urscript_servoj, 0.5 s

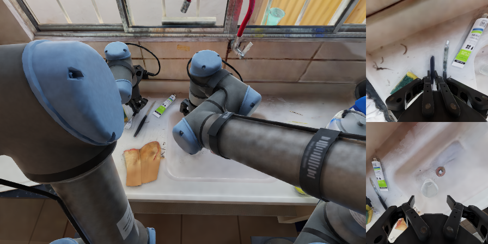R joints -44 -98 -118 -54 90 82, 429 -32 203, 0 0 -100, -61 -79 0, 88. L joints -81 -113 -111 -45 90 26, 558 231 130, 0 0 -100, -32 -95 0, 13. Camera 44 16 846, 53 1 -85, 2 -100 0
servoj([-0.7760, -1.7143, -2.0560, -0.9342, 1.5670, 1.4387]) # right
rq_move(0) # right
servoj([-1.4170, -1.9732, -1.9456, -0.7932, 1.5729, 0.4621]) # left
rq_move(217) # left

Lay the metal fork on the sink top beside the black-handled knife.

servoj([-0.7800, -1.7626, -2.0795, -0.8654, 1.5666, 1.4343]) # right
servoj([-1.4175, -2.0033, -1.9569, -0.7536, 1.5726, 0.4606]) # left
rq_move(255) # left
